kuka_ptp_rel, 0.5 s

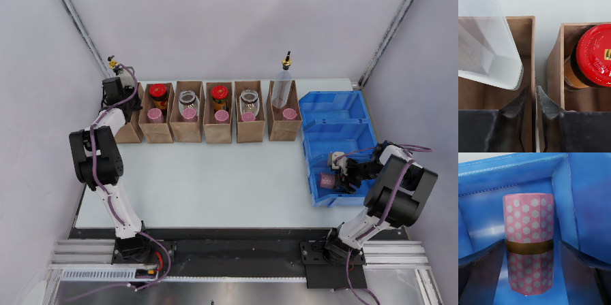R joints -32 94 52 -58 -39 -115, 246 -359 43, 20 61 -77, 97 -20 10, 66. L joints 11 117 84 3 10 6, 562 397 122, 86 0 -50, 1 -100 0, 9. Camera -170 7 951, 51 2 -86, 1 -100 -2

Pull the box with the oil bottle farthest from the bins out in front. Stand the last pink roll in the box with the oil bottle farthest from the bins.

R: PTP_REL {A1 -0.21, A2 -0.10, A3 -0.21, A4 0.04, A5 -0.23, A6 0.25}
R: GRIP(44.2)
L: PTP_REL {A1 0.29, A2 -1.95, A3 -0.25, A4 -1.90, A5 0.74, A6 0.35}
L: GRIP(0.0)
